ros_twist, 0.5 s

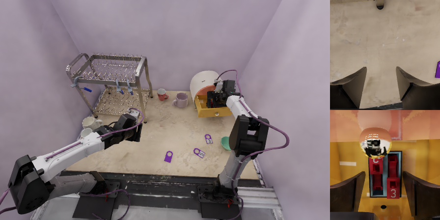R 505 -343 139, 67 8 -74, 9 -100 -3, 76. L 264 153 126, 64 -11 -76, -17 -98 0, 60. Camera -91 -47 801, 63 4 -78, 4 -100 -1

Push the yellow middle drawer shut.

right_twist: {linear: {x: -0.042, y: -0.005, z: 0.083}, angular: {x: 0.01, y: -0.23, z: 0.02}}
right_gripper: {position: 0.076}
left_twist: {linear: {x: -0.069, y: -0.123, z: -0.041}, angular: {x: 0.03, y: 0.13, z: -0.11}}
left_gripper: {position: 0.060}
